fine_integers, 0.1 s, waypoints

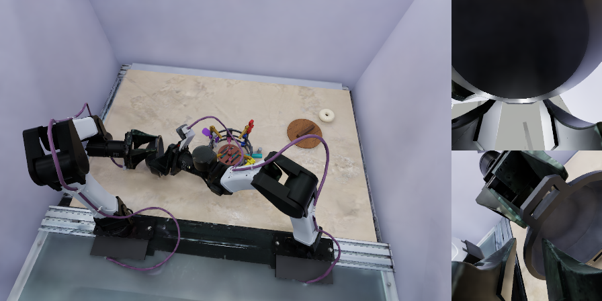R 198 211 155, 30 95 -5, 69 -25 -68, 31. L 238 225 178, 18 -95 -25, 98 19 -3, 46. Camera -118 -37 864, 47 3 -88, 10 -99 2
19754,21122,15508,-16341,-4341,-8560,3053,23844,22464,17817,12145,15144,-9763,4594

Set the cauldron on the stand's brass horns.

19702,21247,15280,-16386,-4330,-8544,3126,23845,22464,17817,12321,15080,-9700,0
